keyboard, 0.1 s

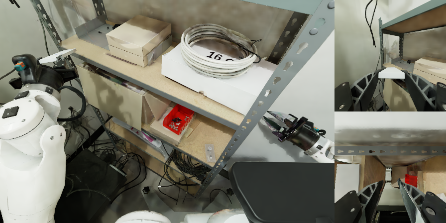R 402 528 380, -67 -1 74, 0 100 1, 34. L -332 281 404, -28 4 96, 96 -1 29, 46. Camera 800, 0 79 61, 100 0 0

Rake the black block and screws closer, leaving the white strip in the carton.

R> d1 L> r4 w1 x44
